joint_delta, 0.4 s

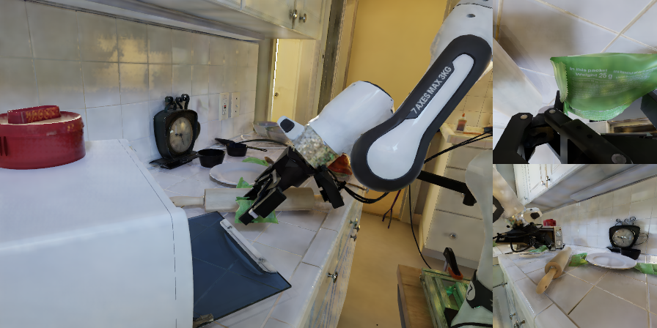R joints 35 -15 -26 -163 9 191 -20, 509 76 61, 63 16 -76, -30 95 -4, 78. Camera 322 640 352, 30 -90 -30, -94 -33 6

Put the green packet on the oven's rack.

R453469543500503469483461
